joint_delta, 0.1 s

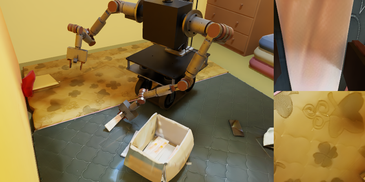R joints -78 52 103 -120 40 116 -19, 460 -452 359, 30 -1 -96, 61 -77 20, 72. L joints -110 -101 156 -43 -37 22 -61, 373 -64 41, 9 -63 -77, 10 -76 64, 44. Camera 1320 938 1210, -62 -55 -56, -66 75 0

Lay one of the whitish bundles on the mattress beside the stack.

R500500500500500500500499 L499497499510489494511496
